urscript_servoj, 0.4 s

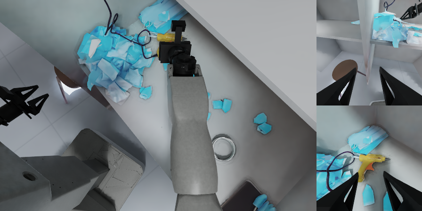R joints -30 -36 49 88 -50 -33 2, 677 -75 69, 59 52 -62, 60 -79 -9, 63. L joints -56 34 -10 -122 19 -12 -22, 254 252 19, 94 -7 -33, -7 -100 0, 58. Torso joints -310. Base. Camera 326 -249 651, 21 14 -97, 56 -83 0
servoj([-0.5267, -0.6311, 0.8610, 1.5324, -0.8693, -0.5831, 0.0282]) # right
rq_move(78) # right
servoj([-0.9799, 0.5928, -0.1736, -2.1298, 0.3328, -0.2070, -0.3773]) # left
rq_move(92) # left
set_torso([-0.310])
set_base([0.000, 0.000, 0.0000])

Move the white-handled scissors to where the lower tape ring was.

servoj([-0.4452, -0.6415, 0.7778, 1.5680, -0.8246, -0.5809, 0.0845]) # right
rq_move(73) # right
rq_move(90) # left
